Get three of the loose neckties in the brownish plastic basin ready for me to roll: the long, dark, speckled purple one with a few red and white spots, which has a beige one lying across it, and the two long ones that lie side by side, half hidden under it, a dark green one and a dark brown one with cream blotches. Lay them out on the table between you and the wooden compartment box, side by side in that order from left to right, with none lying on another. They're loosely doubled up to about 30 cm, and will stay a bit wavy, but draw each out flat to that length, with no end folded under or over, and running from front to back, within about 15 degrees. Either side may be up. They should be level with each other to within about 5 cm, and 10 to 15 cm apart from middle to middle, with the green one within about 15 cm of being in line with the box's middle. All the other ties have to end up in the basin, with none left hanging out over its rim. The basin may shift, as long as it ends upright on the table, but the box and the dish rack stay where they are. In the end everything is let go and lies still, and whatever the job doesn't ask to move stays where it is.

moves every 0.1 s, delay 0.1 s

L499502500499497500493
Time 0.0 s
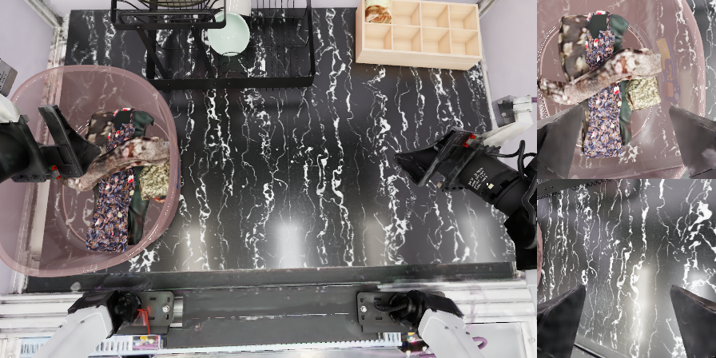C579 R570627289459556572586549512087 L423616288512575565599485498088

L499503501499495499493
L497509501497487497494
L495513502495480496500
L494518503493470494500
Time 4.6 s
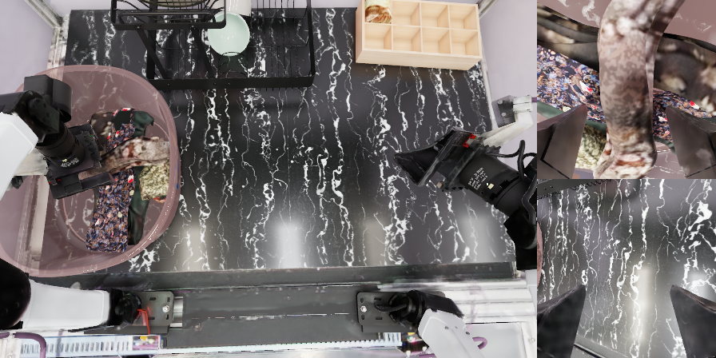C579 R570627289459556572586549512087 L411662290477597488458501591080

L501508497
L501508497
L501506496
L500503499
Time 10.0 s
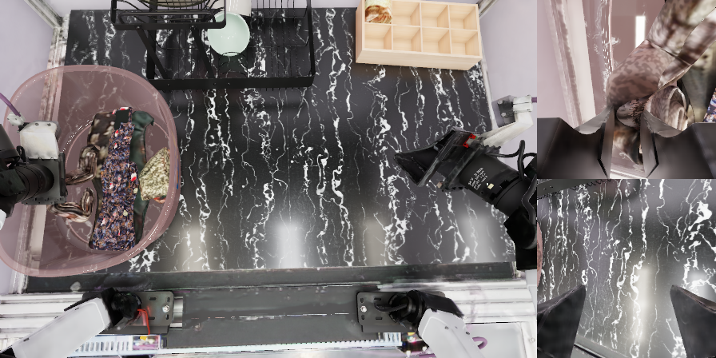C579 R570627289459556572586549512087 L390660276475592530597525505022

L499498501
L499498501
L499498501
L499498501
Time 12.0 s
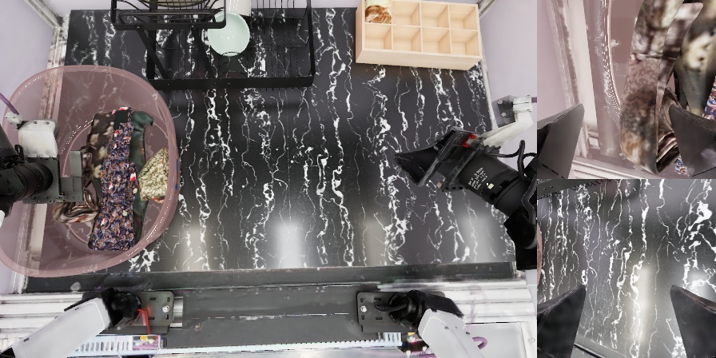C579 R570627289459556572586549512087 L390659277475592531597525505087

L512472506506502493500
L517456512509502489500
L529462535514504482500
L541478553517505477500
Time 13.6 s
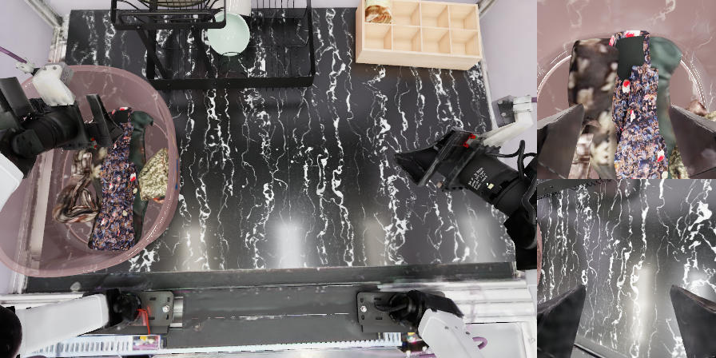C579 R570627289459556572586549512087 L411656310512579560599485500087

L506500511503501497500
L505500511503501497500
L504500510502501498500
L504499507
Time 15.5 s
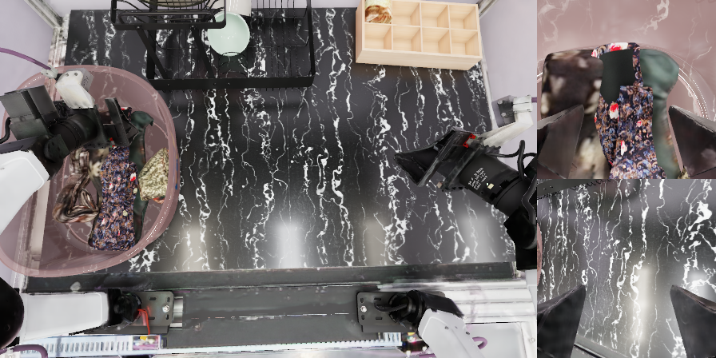C579 R570627289459556572586549512087 L416665315516575564598482496087

L499517490496498501500
L499517489495499501500
L499517488495499501500
L499517488495499501500
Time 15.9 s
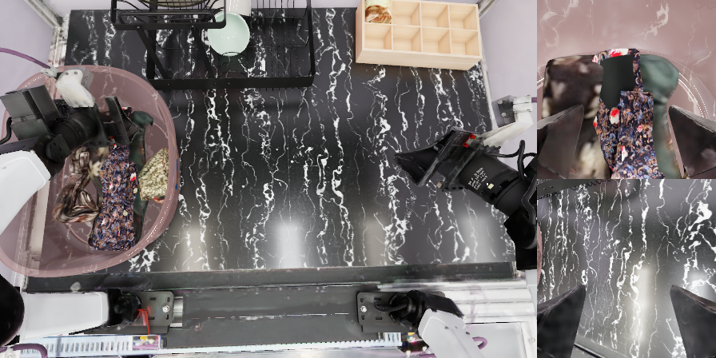C579 R570627289459556572586549512087 L416665316516574565598482496087

L499516488495499501500
L499515488494499500500
L499513488494499500500
L499512488494499500500
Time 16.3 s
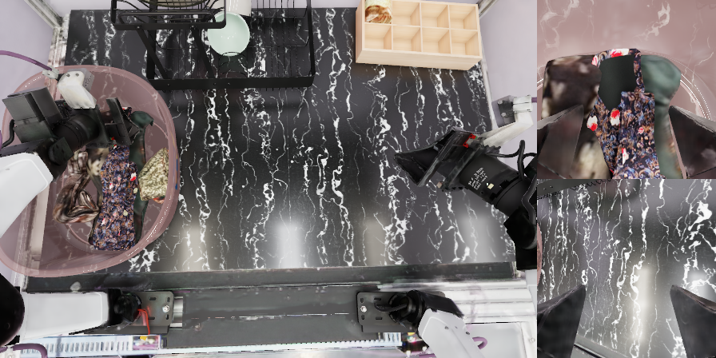C579 R570627289459556572586549512087 L416666316515573566598483496087

L500512488494499500500
L500511488494499499500
L500510489494499499500
L500509490494499499500
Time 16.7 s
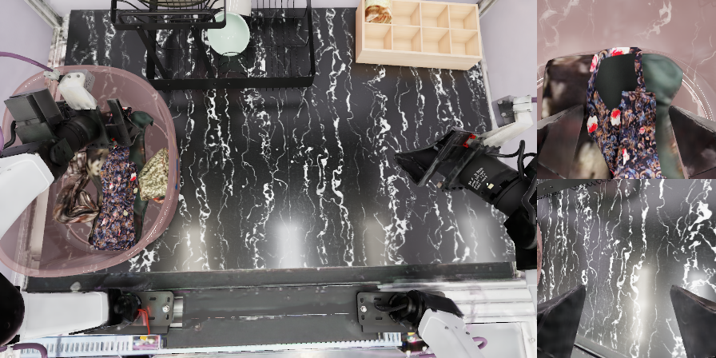C579 R570627289459556572586549512087 L416667316515574566599483496087

L501506492495499499500
L501505492496500499500
L501505493496500499500
L501505493496500499500
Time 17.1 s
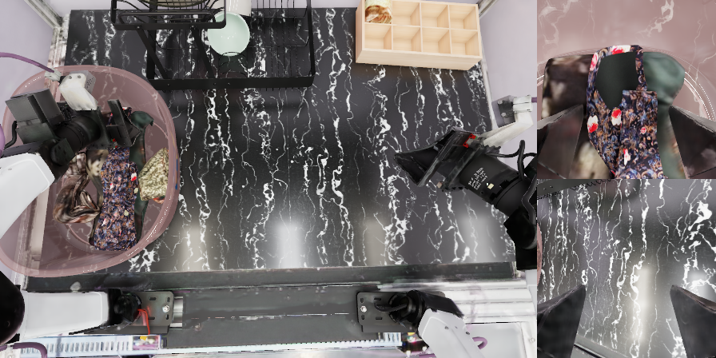C579 R570627289459556572586549512087 L415668315515574566599484496087

L501504493496500499500
L501504493496500499500
L502504493497500499500
L502504493497500499500
L502504493497500499500
L502504494497499499500
L502504493497499499500
L501504493497499499500
L501504493497499499500
L501504493497499499460
L501504494497499499460
L503504494497500498460
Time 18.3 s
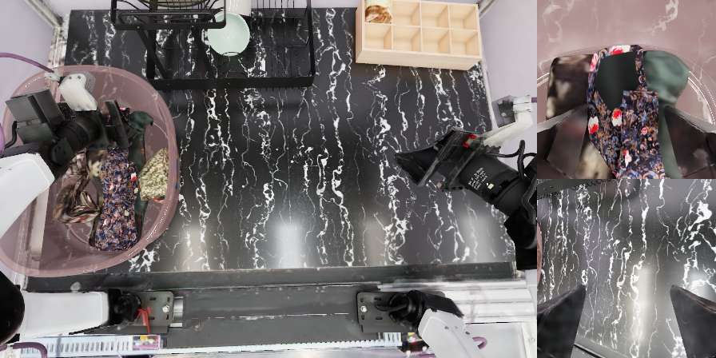C579 R570627289459556572586549512087 L414668315513575565599485497073

L505503495497501497460
L505503495497501497460
L505503495497501497460
L505502495498501497490
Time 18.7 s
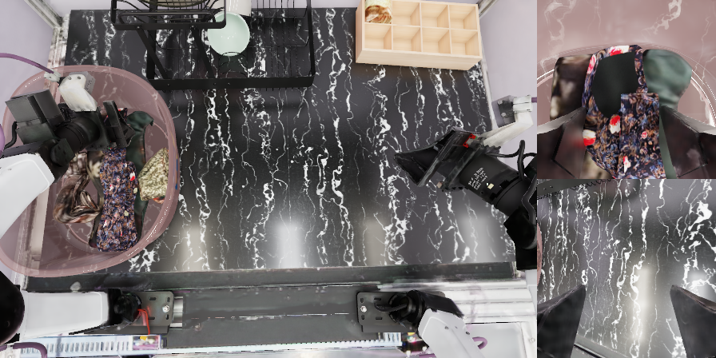C579 R570627289459556572586549512087 L414668315512575565599485498069

L505502495498501497490
L505502495497501497490
L505502495497501497490
L505502495497501497490
L505502495498501497490
L505502495498501497490
L505502495498501497490
L505502495498501497490
L505502495498501497490
L505502495498501497490
L505502495498501497490
L505502495498501497490
L505496495498501498490
L505489494498501500490
L504469492500500503490
L503449491501500506490
L503422493504501511490
L501397502511501515490
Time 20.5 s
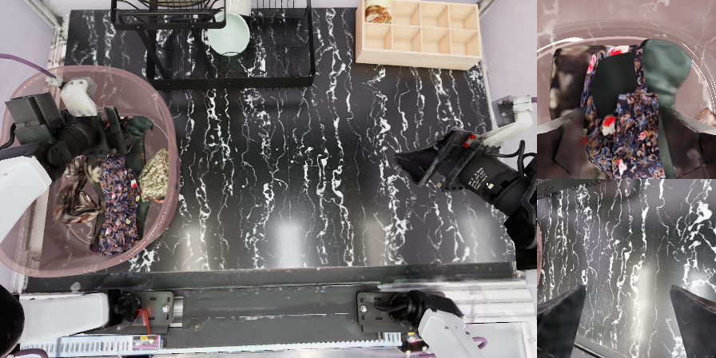C579 R570627289459556572586549512087 L416667305510583554599487501069

L500374511521502514490
L498362515529502511490
L498362509531502507490
L501365503531502505490
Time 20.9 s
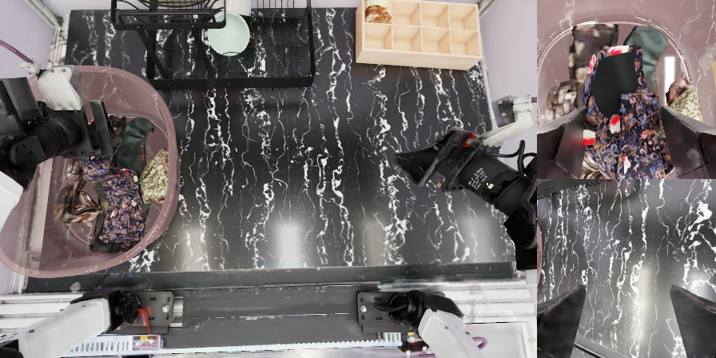C579 R570627289459556572586549512087 L417644302504582557600495500069

L503367499531502504490
L504366497531502503490
L505369496531502503490
L506373494531502502490
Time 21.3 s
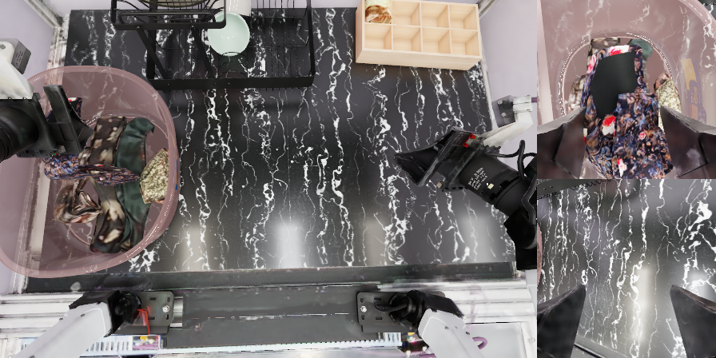C579 R570627289459556572586549512087 L417617298502575567600498500069

L506385493530502502490
L507393492529502501490
L507404495528502501490
L507410497527502501490
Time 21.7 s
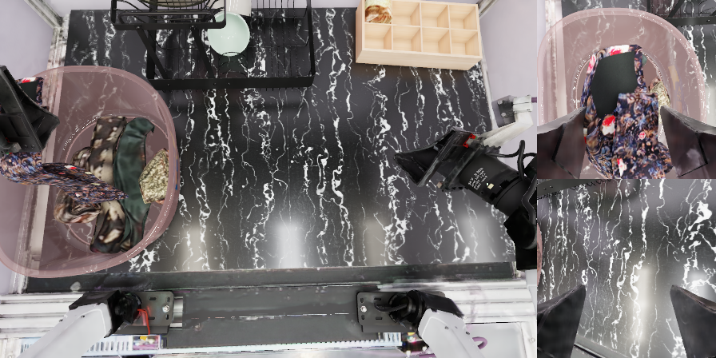C579 R570627289459556572586549512087 L418596294501568573600499500069

L506422501525503500490
L505432503524503500490
L505443507522503500490
L505449509522503501490
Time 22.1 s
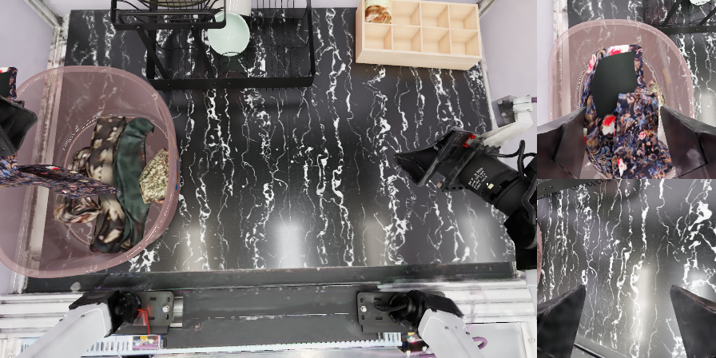C579 R570627289459556572586549512087 L419587290501565576600499500069

L504448511523503501490
L504446513524503501490
L504445513524503502490
L504445513524503502490
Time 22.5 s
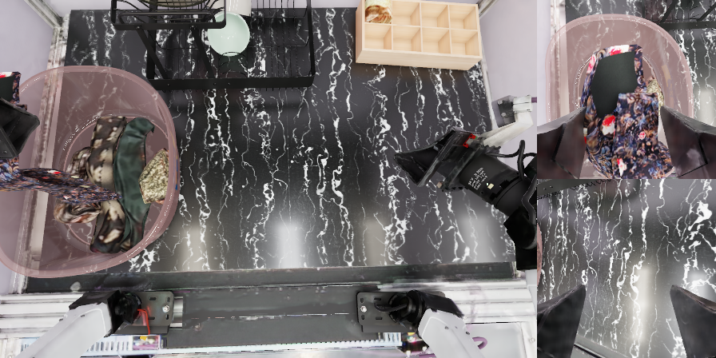C579 R570627289459556572586549512087 L419587290502566575600498499069

L503448513523502502490
L502457513520502501490
L500466512517501501490
L499474512514501502490
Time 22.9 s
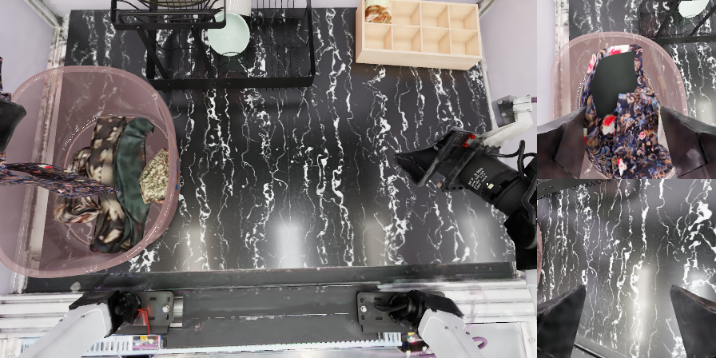C579 R570627289459556572586549512087 L420580290503558581600498498069

L498482512510500502490
L497488511507499501490
L498493509504499501490
L498496506
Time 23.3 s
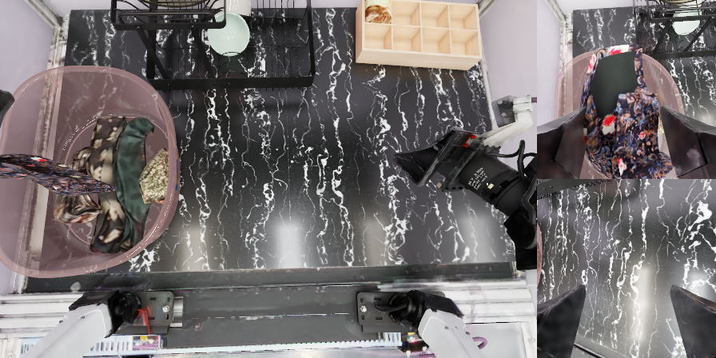C579 R570627289459556572586549512087 L420575292503550586600499497069

L498499503
L498502502
L498503501
L499504501
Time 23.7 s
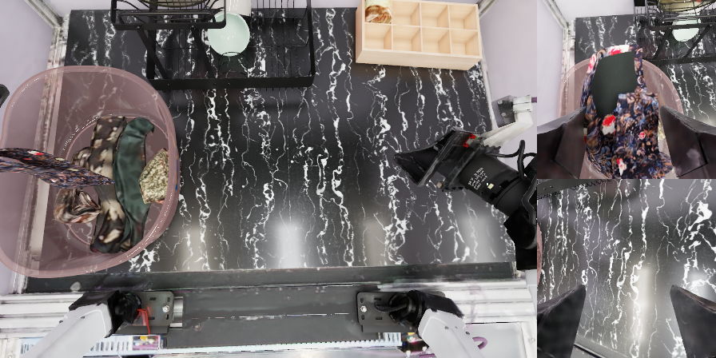C579 R570627289459556572586549512087 L420573293503548588600500497069

L498504501
L499503500
L499502499
L499501498
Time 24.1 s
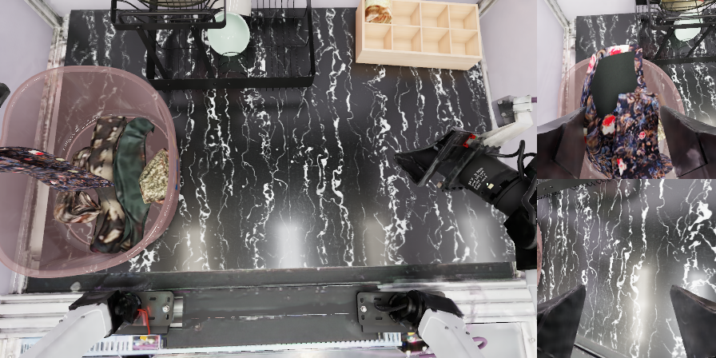C579 R570627289459556572586549512087 L420574294502549587600500498069

L500501498
L500501498
L501501499
L500501499
L501502499
L500502499
L501502499
L500502499
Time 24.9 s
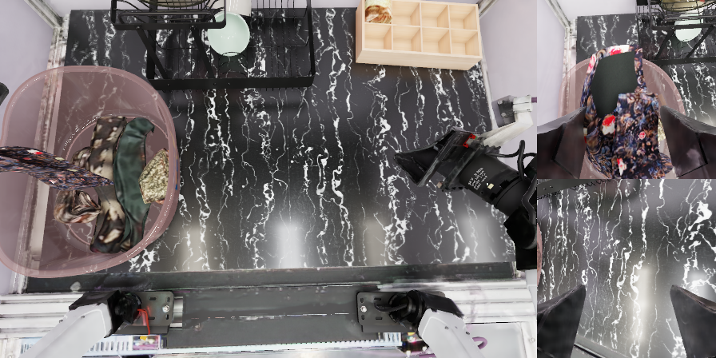C579 R570627289459556572586549512087 L420574293502549587600500498069

hold
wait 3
L506501497
L512501494500502500490
L529502484499503499490
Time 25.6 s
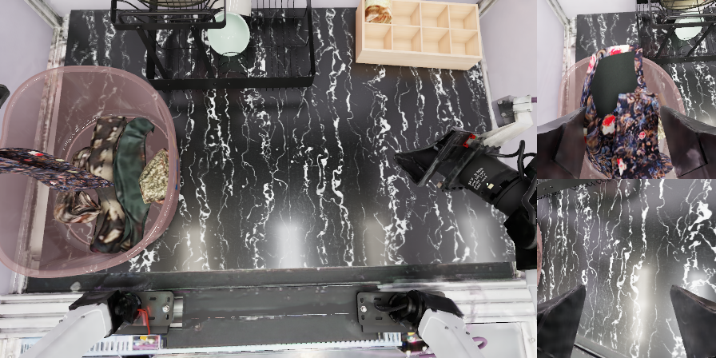C579 R570627289459556572586549512087 L420574293502549587600500498069

L545502474498505499490
L561504462497506498490
L567506455496505498490
L568509453495502498490
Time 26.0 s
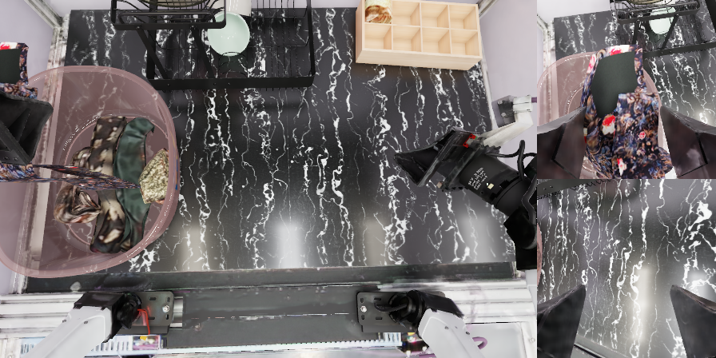C579 R570627289459556572586549512087 L437573287513549586599499486069

L565512455493499499490
L561512458493496499490
L558508462495494499490
L558508465496493499490
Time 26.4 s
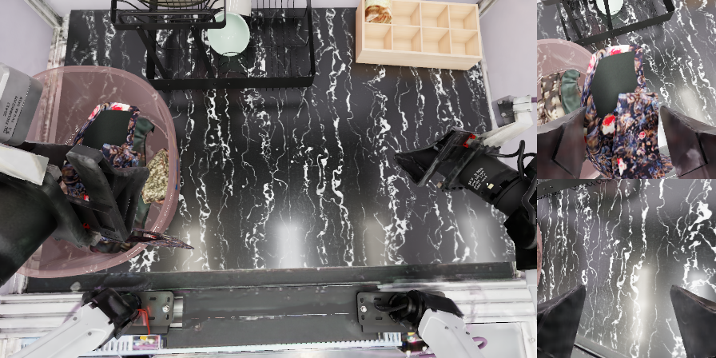C579 R570627289459556572586549512087 L465575270527554580595496471069

L558510466497494499490
L558518469497494499490
L559525472498495499490
L558536477496492500490
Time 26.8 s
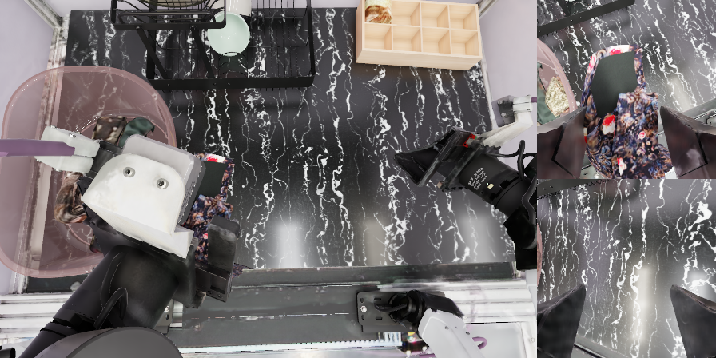C579 R570627289459556572586549512087 L489579258531558575594493466069

L559543482494489500490
L557553488493486500490
L554559491493486500490
L550563493493486499490
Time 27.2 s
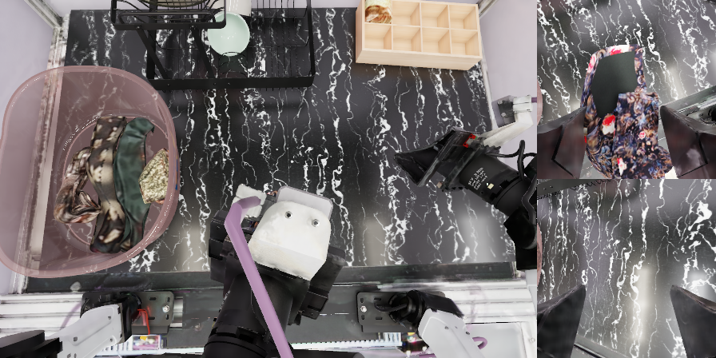C579 R570627289459556572586549512087 L510594251526565571596493472069

L550566494493487499490
L552570494493488499490
L554573493492490500490
L550569492492492499490
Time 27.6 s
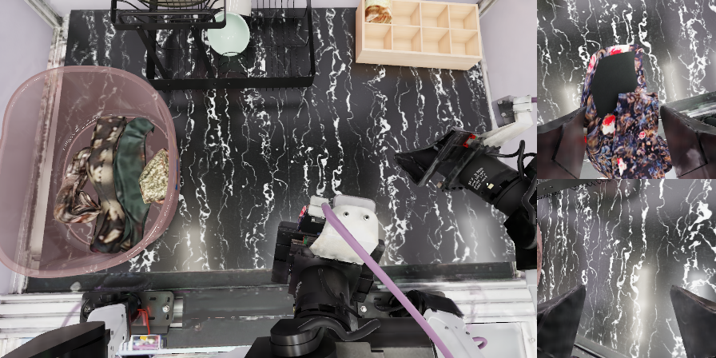C579 R570627289459556572586549512087 L525614249517571569598492484069

L546562493492493499490
L535546504494493497490
L527534515496494495490
L514525530498495496490
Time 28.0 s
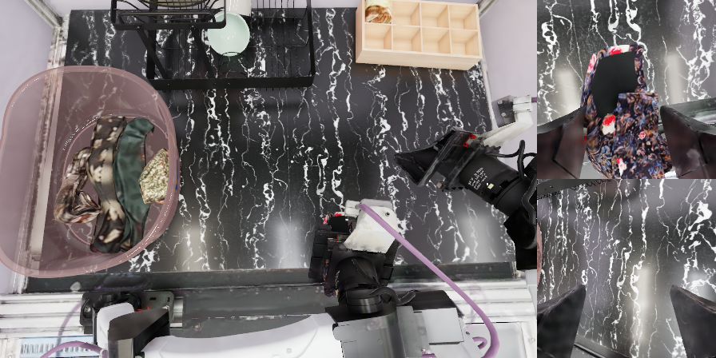C579 R570627289459556572586549512087 L539634248512576564599493491069

L505522542499496497490
L500528549500496500490
L497533548500498503490
L498533545500500504490
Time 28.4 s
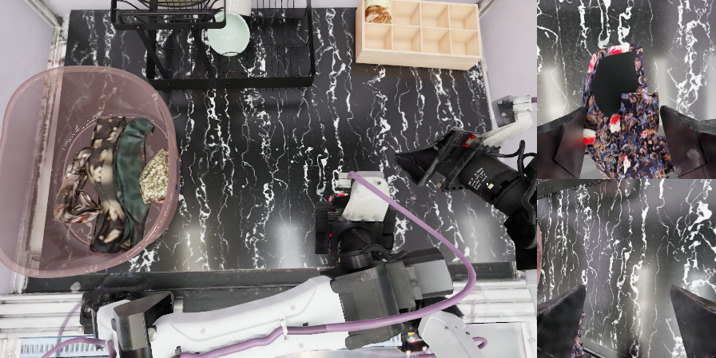C579 R570627289459556572586549512087 L541640262512576563599485499069

L499533542500501503490
L498536547500501503490
L497540552501501503490
L497546558501501503490
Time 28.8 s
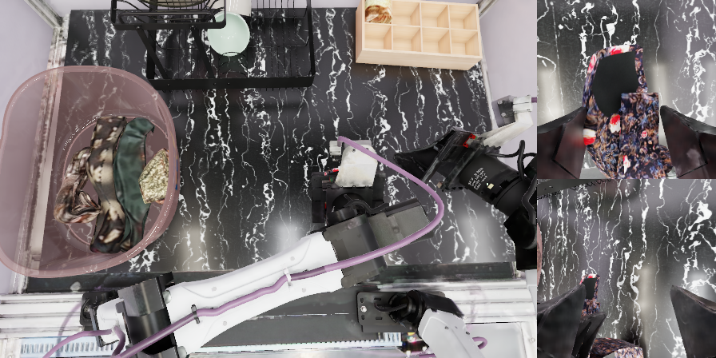C579 R570627289459556572586549512087 L542648277511576563599484501069

L497549561501502502490
L498550561501502502490
L499549560
L500544555501502501490
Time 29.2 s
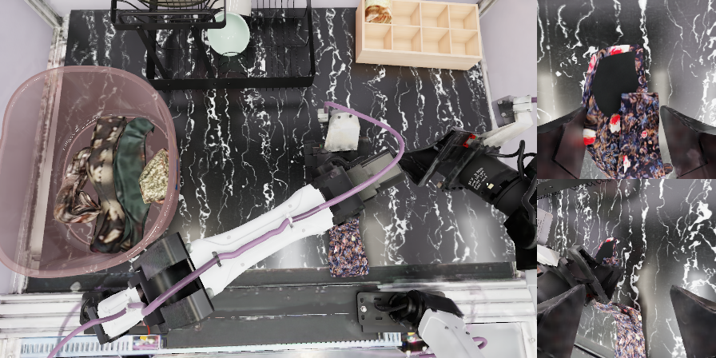C579 R570627289459556572586549512087 L540660294509577564599485504069

L503535551502503500490
L505520543503503499490
L506510537503503498490
L505503527503503499490
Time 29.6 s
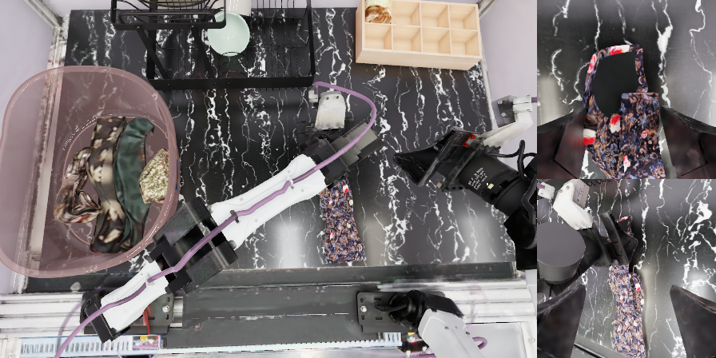C579 R570627289459556572586549512087 L539673308508577563599485505069

L503502519502503500490
L501502511501503501490
L500503506500503502490
L499503503
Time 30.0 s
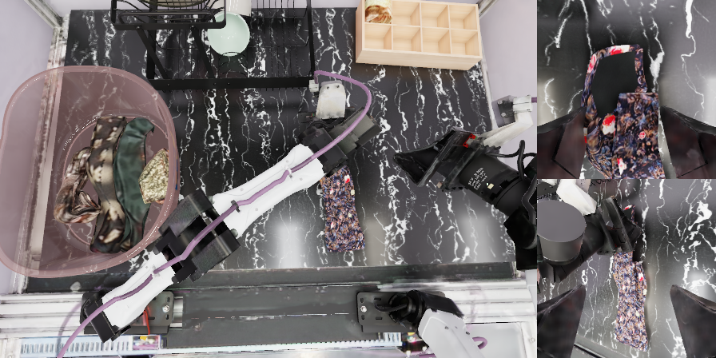C579 R570627289459556572586549512087 L541673314511576564599483503069

L498503503
L497503502
L497503502
L497503502
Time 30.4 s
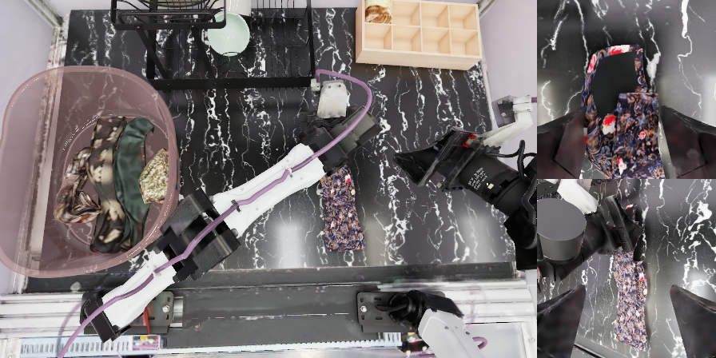C579 R570627289459556572586549512087 L541673314512576564599483502069

L497503501
L497502501
L497502499
L497502499
